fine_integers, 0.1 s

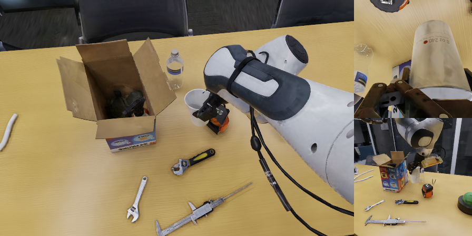R 643 134 199, 16 47 -87, -92 40 4, 75. Camera 259 229 866, 46 -3 -89, -7 -100 0
64299,13355,19939,-14654,22618,4448,7524

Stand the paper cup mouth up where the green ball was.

64844,17069,17983,-16767,20222,5528,7553
